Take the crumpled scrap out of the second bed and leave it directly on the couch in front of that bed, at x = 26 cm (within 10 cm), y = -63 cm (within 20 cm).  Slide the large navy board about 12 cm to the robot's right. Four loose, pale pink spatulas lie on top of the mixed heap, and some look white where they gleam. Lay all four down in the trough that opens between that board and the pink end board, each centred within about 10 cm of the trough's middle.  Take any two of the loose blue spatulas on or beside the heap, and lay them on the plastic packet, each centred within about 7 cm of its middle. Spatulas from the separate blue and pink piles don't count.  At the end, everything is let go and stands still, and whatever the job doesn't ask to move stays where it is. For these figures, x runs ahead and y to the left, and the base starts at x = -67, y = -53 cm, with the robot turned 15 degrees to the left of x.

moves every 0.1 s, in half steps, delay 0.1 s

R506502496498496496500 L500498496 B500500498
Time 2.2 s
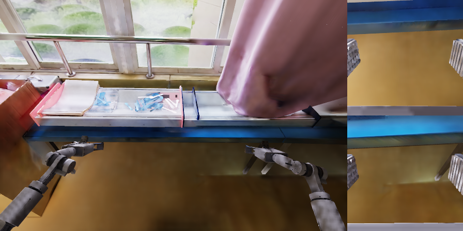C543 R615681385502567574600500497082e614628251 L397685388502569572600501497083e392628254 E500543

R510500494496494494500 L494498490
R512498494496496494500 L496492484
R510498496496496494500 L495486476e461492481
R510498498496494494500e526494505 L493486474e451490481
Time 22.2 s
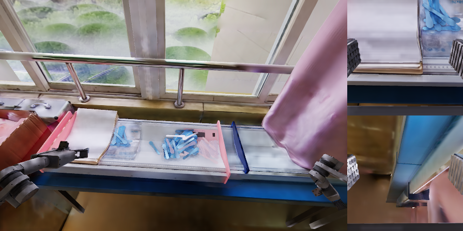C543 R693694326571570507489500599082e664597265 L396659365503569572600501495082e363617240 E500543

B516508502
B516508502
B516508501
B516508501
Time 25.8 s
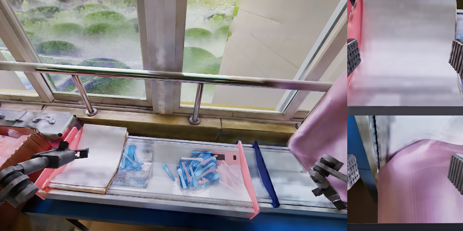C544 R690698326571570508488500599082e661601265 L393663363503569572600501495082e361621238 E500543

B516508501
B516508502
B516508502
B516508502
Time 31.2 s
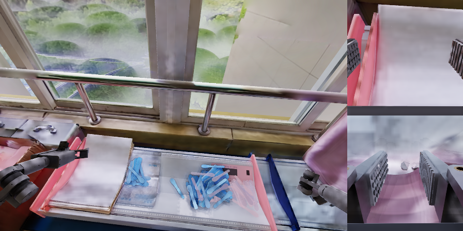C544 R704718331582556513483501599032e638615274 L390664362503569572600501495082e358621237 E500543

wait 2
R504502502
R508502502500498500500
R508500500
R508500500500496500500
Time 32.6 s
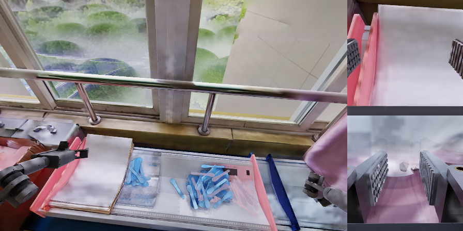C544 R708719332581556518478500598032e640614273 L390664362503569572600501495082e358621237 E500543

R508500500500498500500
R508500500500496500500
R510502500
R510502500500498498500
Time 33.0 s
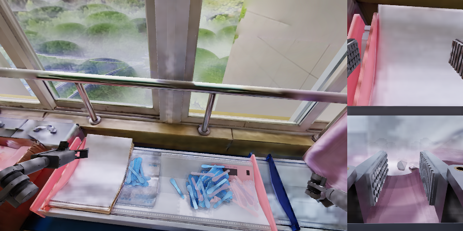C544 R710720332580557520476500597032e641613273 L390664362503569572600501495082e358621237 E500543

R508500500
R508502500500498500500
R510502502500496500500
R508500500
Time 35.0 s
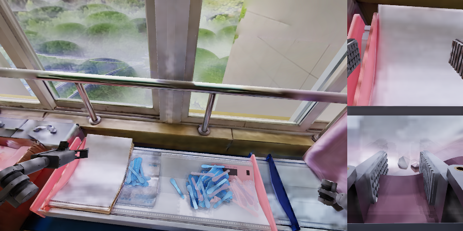C544 R719721333578556528466501594032e643612272 L390664362503569572600501495082e358621237 E500543

R508500502
R510502502500496500500
R510500504
R508500502
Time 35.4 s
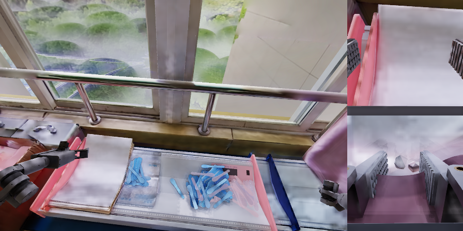C544 R720721333577556529464500593032e643612273 L390664362503569572600501495082e358621237 E500543

R508500502500498500500
R508500504
R508502504500498500500
R508500504
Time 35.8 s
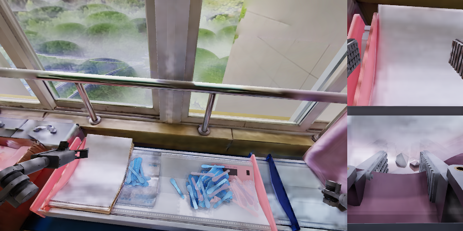C544 R723721334577556531462501593032e643612274 L390664362503569572600501495082e358621237 E500543

R508500502500498500500
R508500502
R508500502500496500500
R508500504
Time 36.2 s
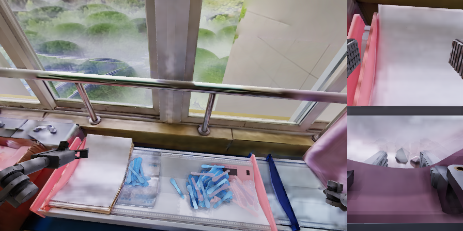C544 R724721335576556532461500592032e643612275 L390664362503569572600501495082e358621237 E500543

R506500500
R500500502
hold
hold
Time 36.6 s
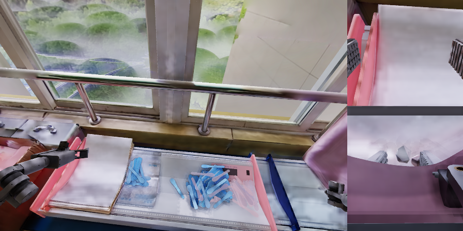C544 R726721335576556533460501592032e643612275 L390664362503569572600501495082e358621236 E500543

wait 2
R504502502500492500500
R506502504500484498500
R508502500500484498500
R506502498500490500500
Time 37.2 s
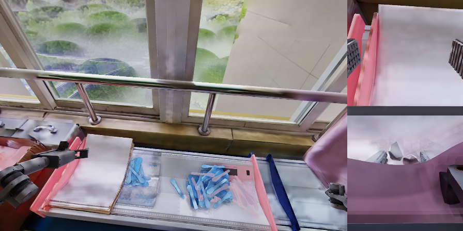C544 R726721337573555539453500588032e643612274 L390664362503569572600501495082e358621237 E500543

R504502498
R502504500
hold
R498504500
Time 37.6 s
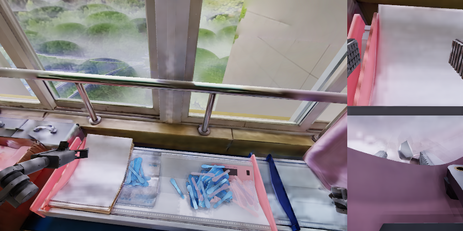C544 R727721336573555541451501587032e643612273 L390664362503569572600501495082e358621237 E500543

hold
R498504500
hold
R500502500
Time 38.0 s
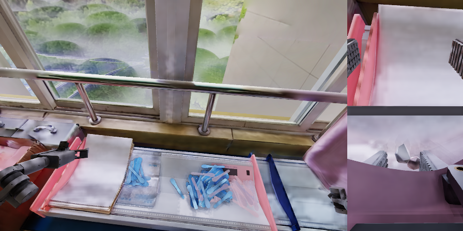C544 R727722336573555541450501587032e641613274 L390664362503569572600501495082e358621237 E500543

R500502500
R500504498
R500504500
R500504500
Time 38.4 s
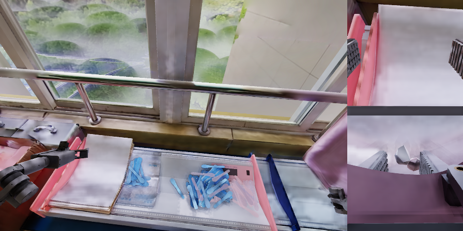C544 R727722336573555541450501587032e640614275 L390664362503569572600501495082e358621237 E500543

R500504500
R498506498
R498506498
R500504498
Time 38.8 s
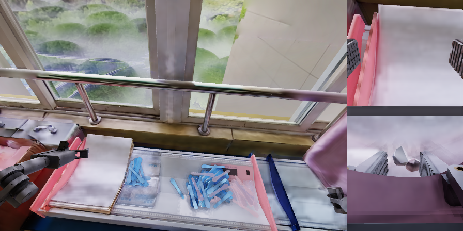C544 R727722337572555542450500587032e637615276 L390664362503569572600501495082e358621236 E500543

R500502498
hold
R498504498
hold
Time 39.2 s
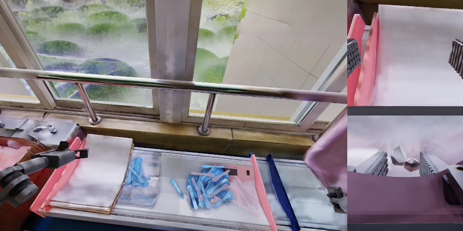C544 R727722337573555541450500587032e637615276 L390664362503569572600501495082e358621237 E500543

Re506494504
Re508494504
hold
hold
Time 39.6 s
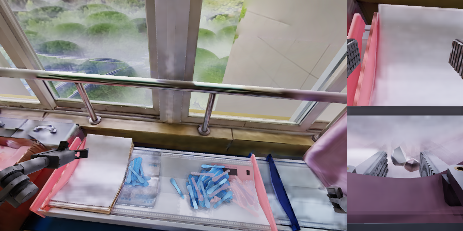C544 R727722337573555542450500587032e637615277 L390664362503569572600501495082e358621237 E500543

hold
R502500500500500500477
R502500500500500500477
R502500498500500500485
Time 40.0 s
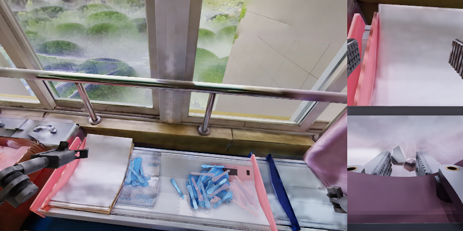C544 R727722337573555542450500587013e638614276 L390664362503569572600501495082e358621237 E500543

R490504492
R496496496
Re506494506
R492498496500502500506e514492497
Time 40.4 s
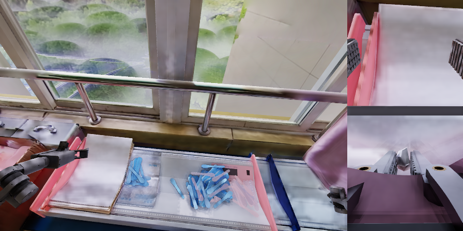C544 R727722336572555541450500587013e642612273 L390664362503569572600501495082e358621237 E500543

R480496495
R476498493
R478498491
R476498491
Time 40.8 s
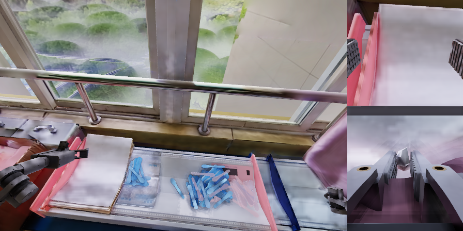C544 R721722336572556541451499587013e646611270 L390664362503569572600501495082e358621237 E500543

R480498491
R478500493498504500500
R476498495498508500500
R474498497500510500500
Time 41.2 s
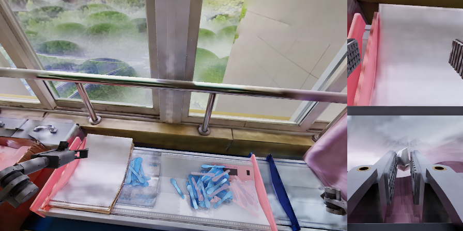C544 R716721334574556538454500589013e648610268 L390664362503569572600501495082e358621237 E500543

R476500495500510500500
R478500497500508500500
R480500497500508500500
R482500497498508500500
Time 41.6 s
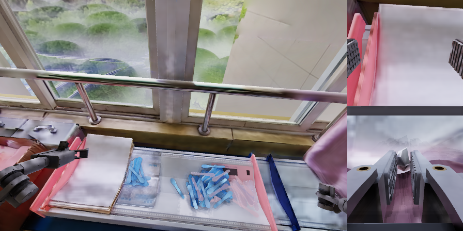C544 R712720334577555534460501591013e647611268 L390664362503569572600501495082e358621237 E500543

R484500499498506502500
R486500499500506502500
R488500497
R490502496500504500500
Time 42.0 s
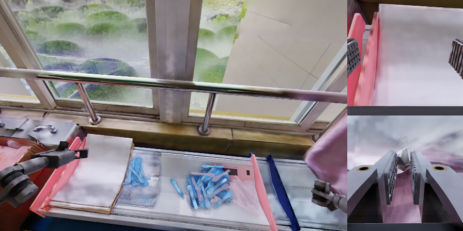C544 R709719334577556531463500593013e646611269 L390664362503569572600501495082e358621237 E500543

R490502496
R488502497498504500500
R492502494
R490502496500504500500
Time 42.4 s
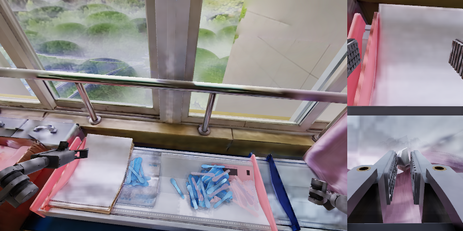C544 R707719334578555529465501594013e645612270 L390664362503569572600501495082e358621237 E500543

R492500496500506500500
R490502496
R490502496498504500500
R490502496
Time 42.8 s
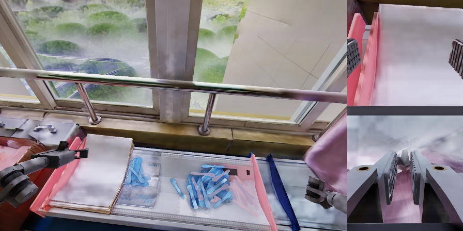C544 R705719334579555526468501595013e644612270 L390664362503569572600501495082e358621237 E500543

R490500498500504500500
R490500496
R490502496498504502500
R494502494
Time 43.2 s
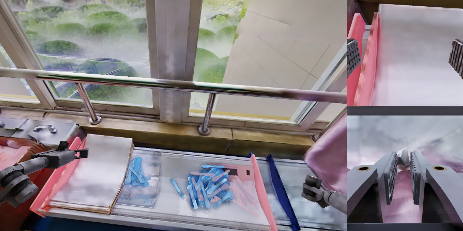C544 R703719334580556524471501596013e643613271 L390664362503569572600501495082e358621237 E500543

R498502496
R500504496
R500502496
R500502496
R500502496
hold
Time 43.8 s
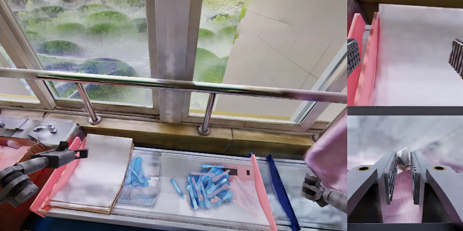C544 R702719334579556523471501596014e643613271 L390664362503569572600501495082e358621237 E500543

hold
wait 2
R490484492
R481466483500502502500
R467442471498504506500
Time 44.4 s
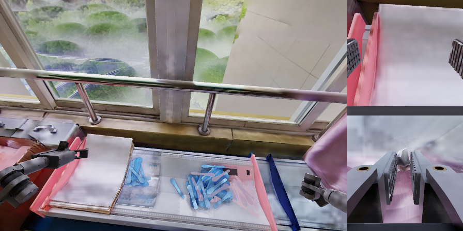C544 R700716333579557523472500596014e645611270 L390664362503569572600501495082e358621237 E500543

R456420458498504508500
R471448467500502506500
R487478479500500504500
R489488478
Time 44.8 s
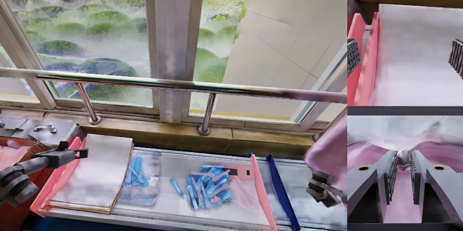C544 R693704325577561520475500597014e656604263 L390664362503569572600501495082e358621237 E500543

R485490479498502502500
R487488481
R493494488500500502500
R493498484500500504500
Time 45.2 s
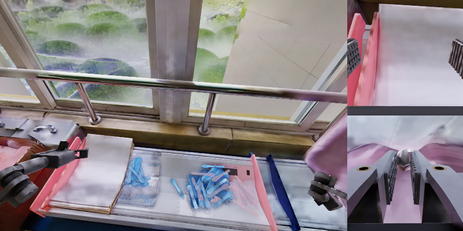C544 R690702322576562519475500597014e659602260 L390664362503569572600501495082e358621237 E500543

R491498476
R489498474498502502500
R489498474
R489500476500502502500
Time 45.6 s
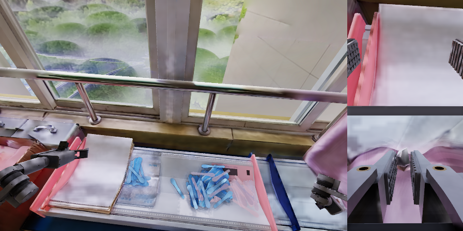C544 R688701317575563518476500597014e660601258 L390664362503569572600501495082e358621237 E500543

R489502474
R489500474500500502500
R489500474498500504500
R489502474
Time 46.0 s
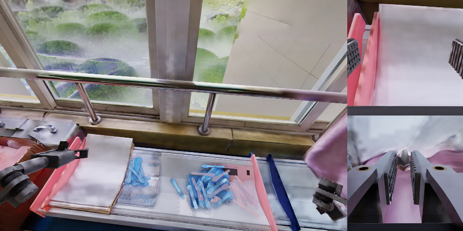C544 R685701311574565517477500597014e661601255 L390664362503569572600501495082e358621237 E500543

R489502474500502502500
R489502472
R489500474498502502500
R489502474
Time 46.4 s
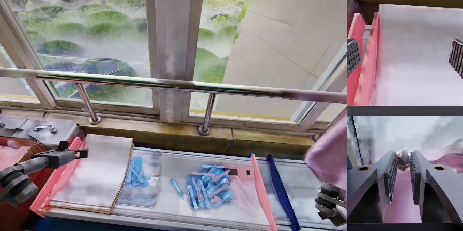C544 R683701307573566516478500598014e662600252 L390664362503569572600501495082e358621237 E500543

R489502474500500502500
R489502472500500504500
R489500472
R491500474498502502500
